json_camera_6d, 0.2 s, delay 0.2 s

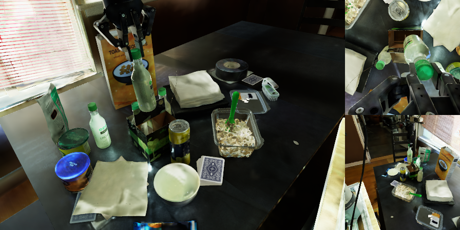R -86 -141 517, 12 76 64, -79 46 -40, 25. Camera 533, -5 -80 -60
{"arm": {"position": [-0.086, -0.141, 0.517], "rotation": [0.597, 0.458, -0.659, -0.793, 0.461, -0.398], "gripper": 0.025}}

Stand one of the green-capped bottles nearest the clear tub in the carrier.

{"arm": {"position": [-0.087, -0.117, 0.540], "rotation": [0.597, 0.458, -0.659, -0.793, 0.462, -0.398], "gripper": 0.000}}
